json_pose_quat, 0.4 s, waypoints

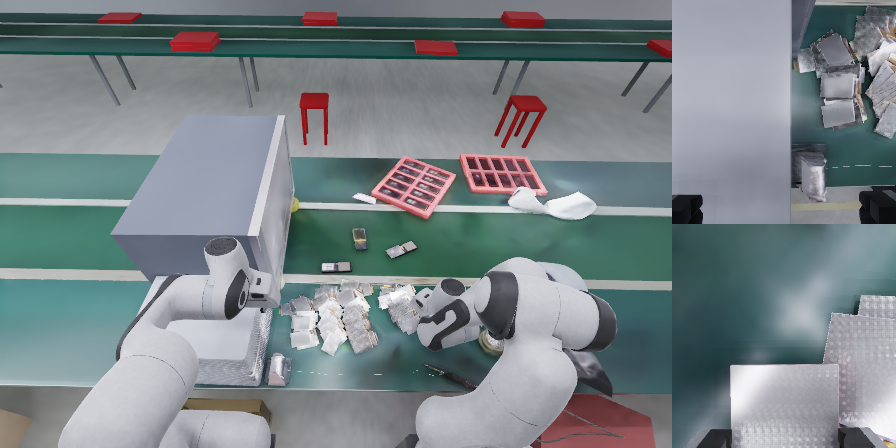R 393 -325 46, 1 0 -100, 78 62 1, 49. L 322 273 302, -3 -1 -100, -1 -100 1, 78. Camera -96 17 1131, 67 0 -74, 1 -100 1
{"right": {"position": [0.393, -0.325, 0.046], "rotation": [0.005, 0.435, 0.900, 0.005], "gripper": 0.049}, "left": {"position": [0.322, 0.273, 0.302], "rotation": [0.005, 1.000, -0.003, -0.016], "gripper": 0.078}}

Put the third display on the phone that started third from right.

{"right": {"position": [0.475, -0.368, 0.059], "rotation": [0.001, 0.252, 0.968, -0.003], "gripper": 0.046}}
